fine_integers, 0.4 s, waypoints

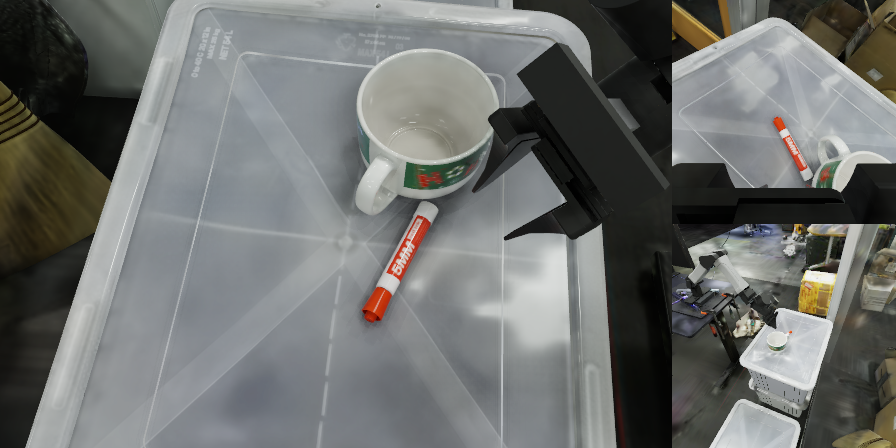R 566 -27 88, 65 27 -71, 57 -79 23, 41. Camera 679 218 529, 3 -45 -89, -100 -6 0
56641,-2675,8788,-26928,-10121,-11958,4106

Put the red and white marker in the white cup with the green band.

64757,2232,2303,-26967,-10039,-11982,4624
